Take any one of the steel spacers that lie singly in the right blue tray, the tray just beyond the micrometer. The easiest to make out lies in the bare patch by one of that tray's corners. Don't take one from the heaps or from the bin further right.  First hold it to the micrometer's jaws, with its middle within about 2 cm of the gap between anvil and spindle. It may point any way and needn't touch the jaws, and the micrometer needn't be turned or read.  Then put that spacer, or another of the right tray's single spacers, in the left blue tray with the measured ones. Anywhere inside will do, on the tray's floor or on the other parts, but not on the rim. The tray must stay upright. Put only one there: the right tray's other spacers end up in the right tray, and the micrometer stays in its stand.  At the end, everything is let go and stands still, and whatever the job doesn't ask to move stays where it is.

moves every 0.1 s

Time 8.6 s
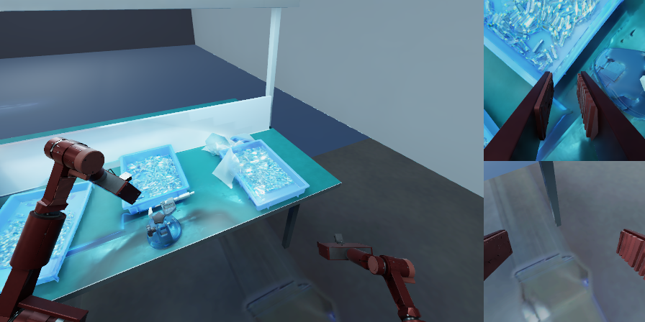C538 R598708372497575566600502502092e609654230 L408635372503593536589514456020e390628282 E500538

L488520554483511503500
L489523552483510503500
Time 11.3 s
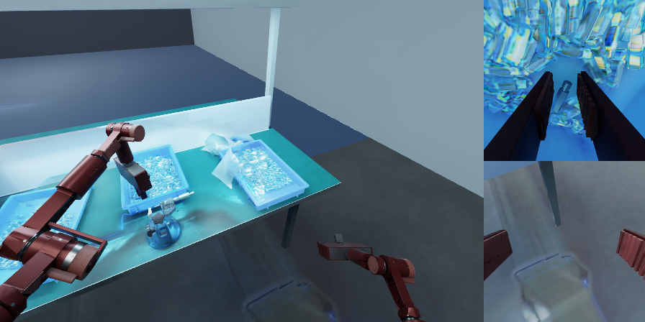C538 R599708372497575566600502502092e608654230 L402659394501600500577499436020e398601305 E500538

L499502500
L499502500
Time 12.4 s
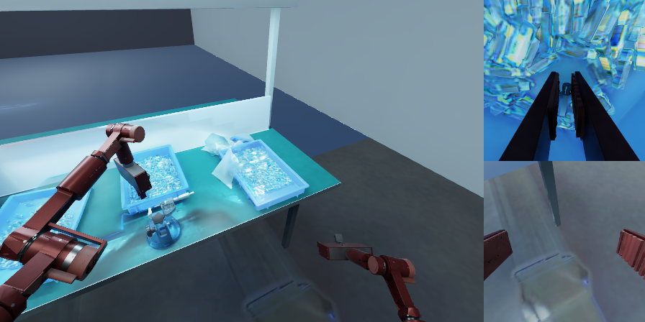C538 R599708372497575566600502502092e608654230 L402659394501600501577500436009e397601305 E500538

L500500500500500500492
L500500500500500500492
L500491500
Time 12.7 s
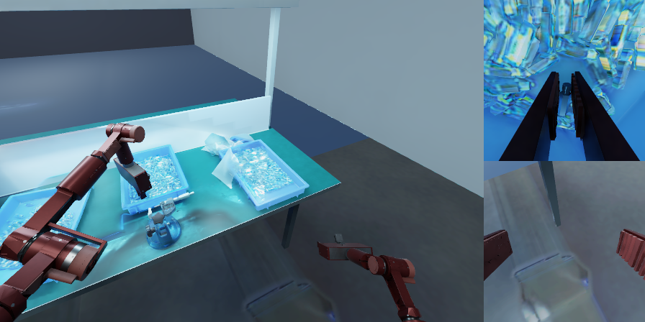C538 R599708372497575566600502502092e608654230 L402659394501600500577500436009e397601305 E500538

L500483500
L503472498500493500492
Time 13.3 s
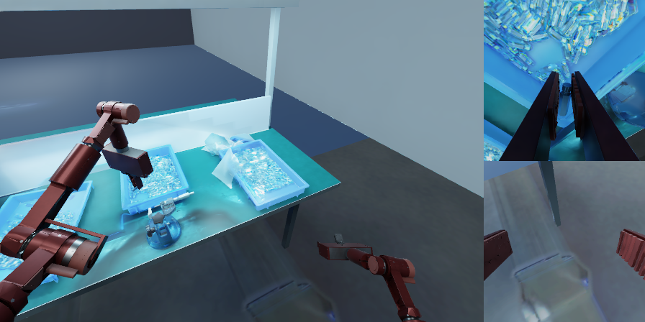C538 R599708372497575566600502502092e608654230 L408637387501600501595499469009e399600305 E500538

L534474465500473500492
L536485462500476500492
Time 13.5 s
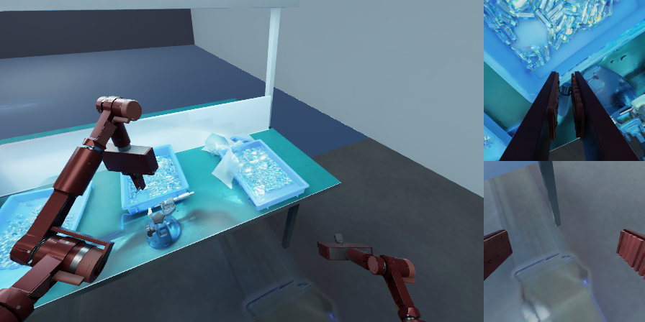C538 R599708372497575566600502502092e608654230 L413633381501600500599499484009e401604304 E500538

L536492462500479500492
L529504470499485500492
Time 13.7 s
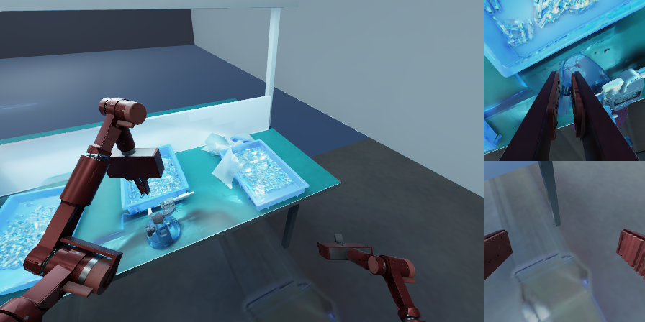C538 R599708372497575566600502502092e608654230 L422631371501600500600499503009e408610301 E500538

L522512478500489500492
L513513486500494500492e498514490
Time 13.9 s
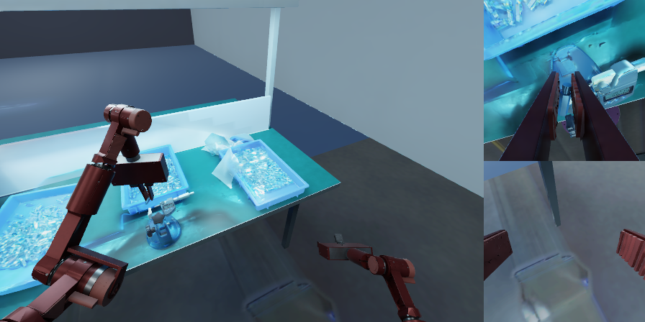C538 R599708372497575566600502502092e608654230 L425633368501600501599499511009e410613298 E500538

L507513493e490508494
L502508497
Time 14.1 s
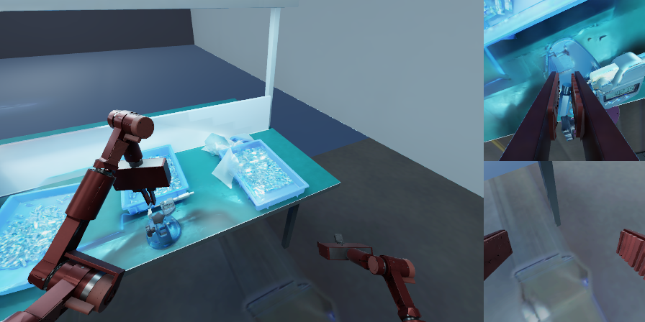C538 R599708372497575566600502502092e608654230 L427636366501600499599499511009e408615297 E500538

L500502499
hold
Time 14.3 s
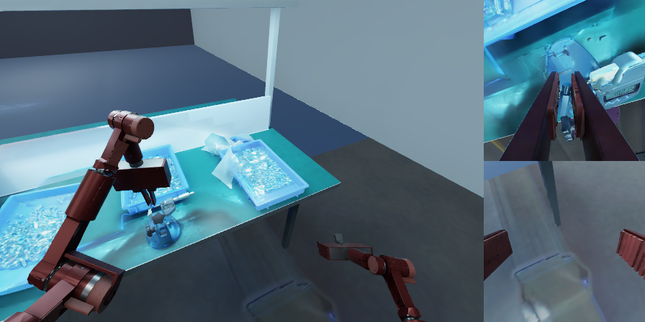C538 R599708372497575566600502502092e608654230 L427636366501600500599499511009e408616297 E500538

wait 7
L501501501
L502502501
L502502501
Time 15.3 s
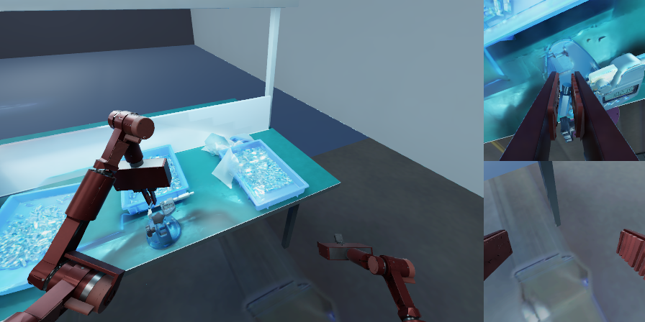C538 R599708372497575566600502502092e608654230 L428636366501600500599499511009e408616297 E500538

L501502501
Le492498501
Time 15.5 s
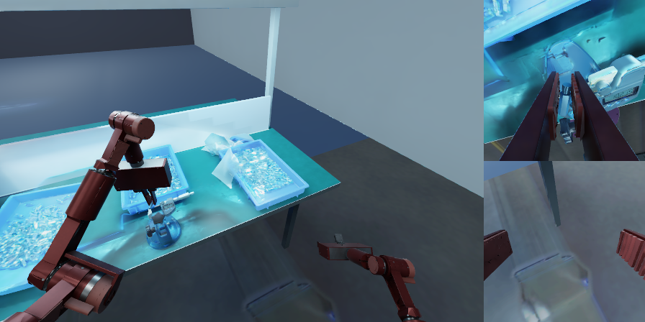C538 R599708372497575566600502502092e609654230 L428637366501600500599499511009e408615297 E500538

Le492498501
hold
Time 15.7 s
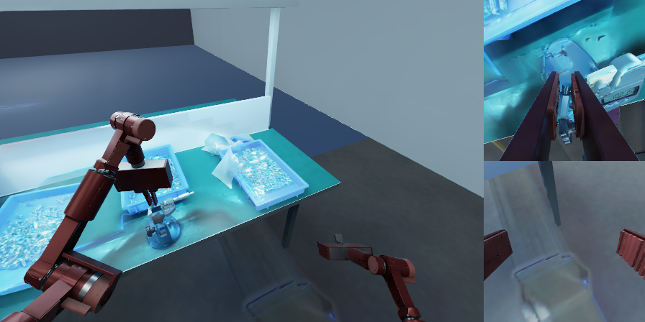C538 R599708372497575566600502502092e608654230 L428637366501600499599499511009e406615297 E500538

hold
hold
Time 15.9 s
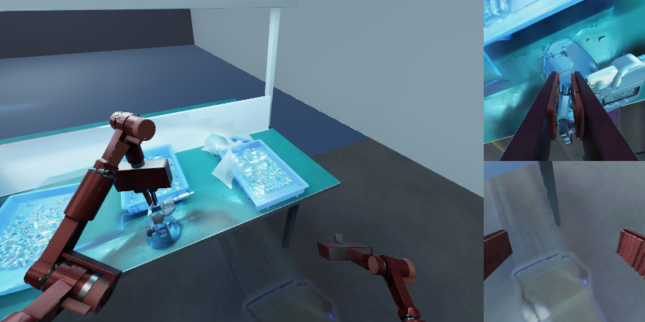C538 R599708372497575566600502502092e609654230 L428637366501600499599499511009e406615297 E500538

hold
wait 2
L495493497
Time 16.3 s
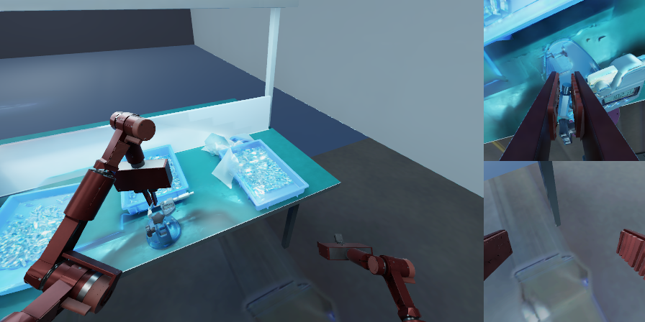C538 R599708372497575566600502502092e609654230 L428637366501600500599499511009e406615297 E500538

L490485493
L479489486500505501492
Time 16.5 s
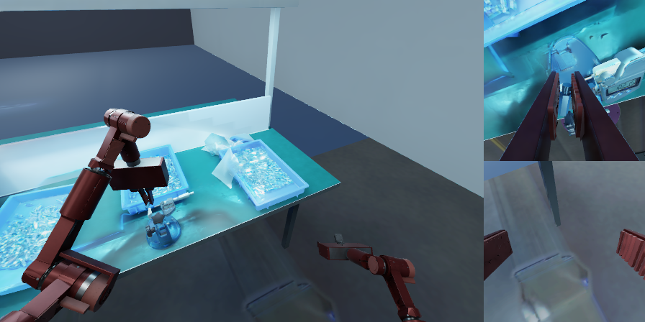C538 R599708372497575566600502502092e609654230 L426635365501600500599499511009e405615297 E500538

L470496480500509502492
L460503474500511503492e458510485
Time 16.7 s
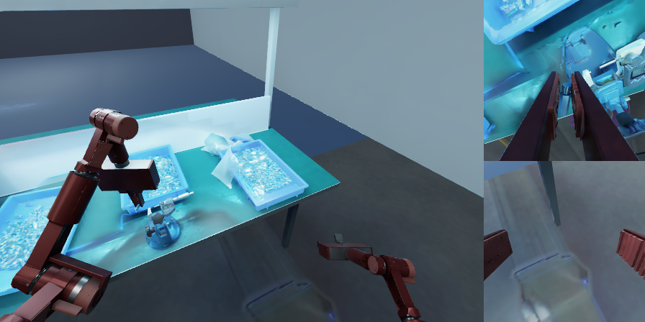C538 R599708372497575566600502502092e609654230 L418633359499600501600501502009e398617294 E500538

L453506470500513503492e448511479
L448507467499514503492
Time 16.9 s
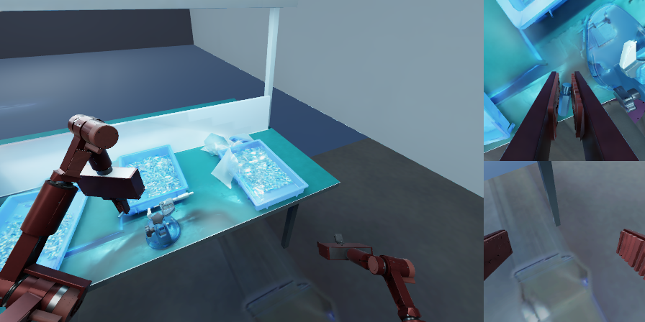C538 R599708372497575566600502502092e609654230 L407634353497600501600503491009e387619290 E500538

L446507465499514504492
L446507465500514504492
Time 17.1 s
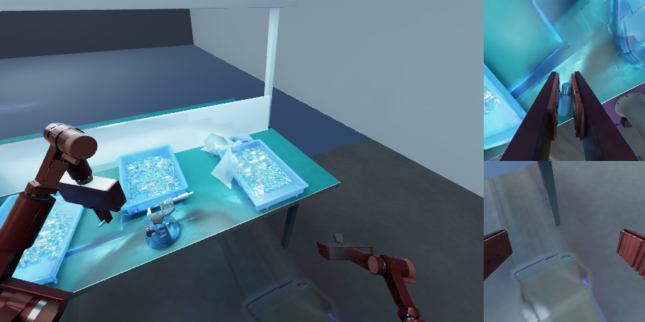C538 R599708372497575566600502502092e609654230 L399635347495600501598505482009e380621285 E500538

L446508465500514503492e438499461
L446508464499514503492e433492456
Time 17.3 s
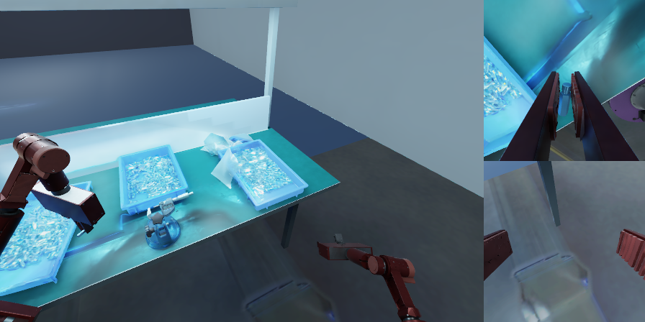C538 R598708372497575566600502502092e609654230 L384637337492600502595508469009e365622274 E500538

L445507464499514504492
L446512466500514504492
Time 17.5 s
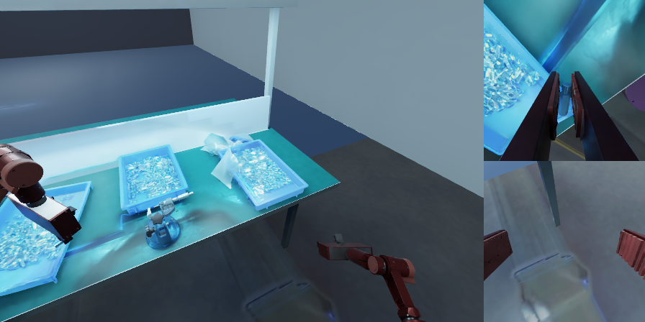C538 R598708372497575566600502502092e609654230 L373639330490599503590510457009e353620264 E500538

L449517468499515504492e449486441
L461528476499509502492e459486447
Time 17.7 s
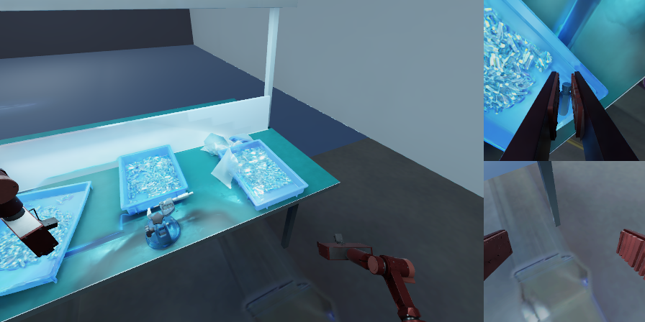C538 R598708372497575566600502502092e609654230 L365641325488599504586512450009e346618255 E500538

L470535484
L481534490
